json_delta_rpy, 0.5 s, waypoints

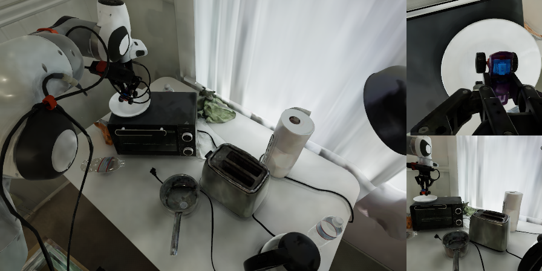R 630 289 297, -3 14 -99, -27 95 14, 27. Camera 178 -328 913, 53 31 -79, 51 -86 0

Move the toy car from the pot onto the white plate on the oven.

{"arm": {"position": {"x": 17.6, "y": 10.6, "z": -8.7}, "rotation": {"roll": -2.2, "pitch": 0.3, "yaw": -1.2}, "grip": 0.00}}
